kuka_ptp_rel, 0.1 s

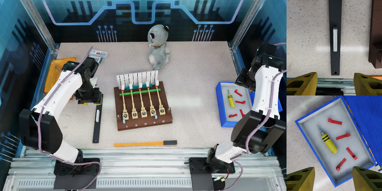R joints -24 88 87 -71 5 8, 298 -448 217, 25 -20 -95, -54 -84 3, 43. L joints -15 88 76 -78 0 -16, 250 238 156, -1 1 -100, 1 -100 -1, 41. Camera -173 7 956, 50 0 -87, -1 -100 0

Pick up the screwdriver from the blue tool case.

R: PTP_REL {A1 0.00, A2 -0.05, A3 -0.03, A4 -0.01, A5 0.00, A6 -0.22}
R: GRIP(42.3)
L: GRIP(41.9)
